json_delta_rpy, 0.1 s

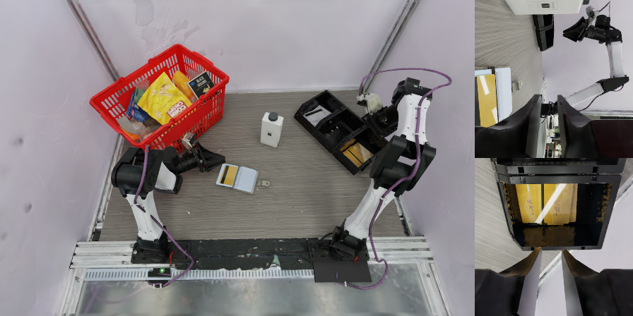R 370 -474 146, 24 13 -96, 55 -84 2, 25. L 319 96 107, 44 -90 -6, 0 -6 100, 20. Camera -171 10 952, 50 2 -86, -1 -100 -3

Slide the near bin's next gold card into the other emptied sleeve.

{"right": {"rotation": {"roll": 0.2, "pitch": -0.1, "yaw": 0.2}, "grip": 0.30}}
